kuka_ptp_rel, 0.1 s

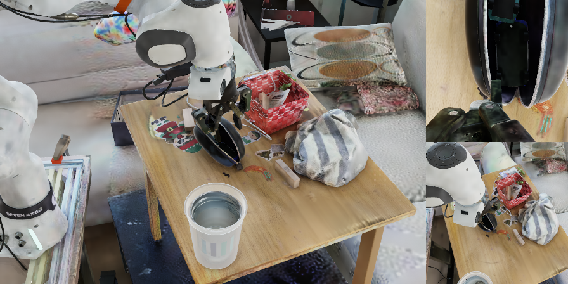R joints -4 -18 3 -140 6 130 61, 479 9 93, 15 7 -99, 89 43 17, 54. Camera 376 -894 867, 6 74 -66, 100 -9 -1

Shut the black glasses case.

PTP_REL {A1 1.27, A2 -3.31, A3 -0.57, A4 -3.92, A5 2.21, A6 2.98, A7 -1.65}
GRIP(87.7)
